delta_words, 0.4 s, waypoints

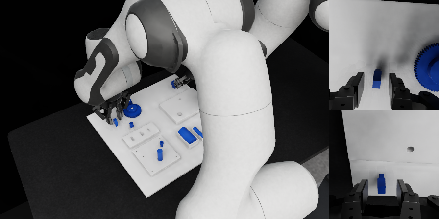R 50 819 909, -37 84 40, -76 -2 -65, 34. L -183 842 764, 0 100 -1, 81 1 59, 29. Camera 884, -1 73 69, 100 2 0

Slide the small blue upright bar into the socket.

R left 11 down 27 away 16 tipaway 4 tipleft 2 L right 41 up 23 near 44 tipnear 6 tipleft 2 close 29
